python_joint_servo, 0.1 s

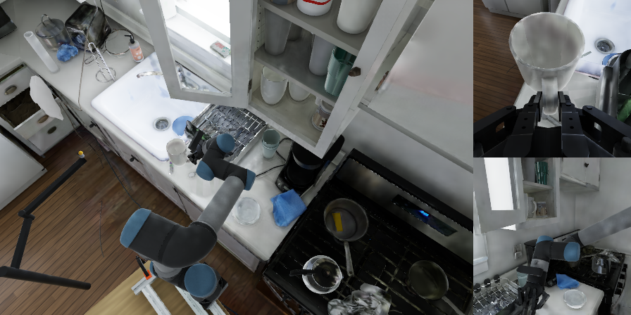R joints -164 -85 114 -116 -51 -93, 374 407 202, -20 59 -78, 95 31 -1, 18. Camera 3 -178 1457, 35 29 -89, 64 -76 0
arm.servo_j([-2.863, -1.486, 1.988, -2.029, -0.894, -1.617])
arm.gripper.move(0.018)

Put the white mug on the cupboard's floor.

arm.servo_j([-2.942, -1.681, 2.068, -2.084, -0.899, -1.363])
arm.gripper.move(0.000)
